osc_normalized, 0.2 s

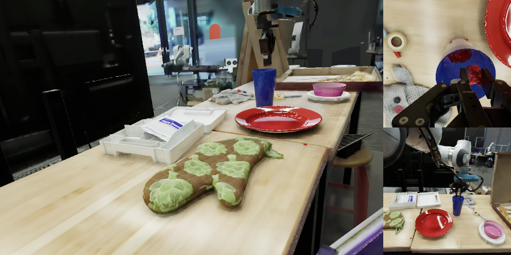R 573 -133 180, -1 -1 -100, -48 88 0, 23. Camera -78 585 270, 82 -47 -32, -52 -85 -9

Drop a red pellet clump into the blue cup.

[-0.001, -0.001, -0.062, 0.006, 0.004, -0.005, 1.00]
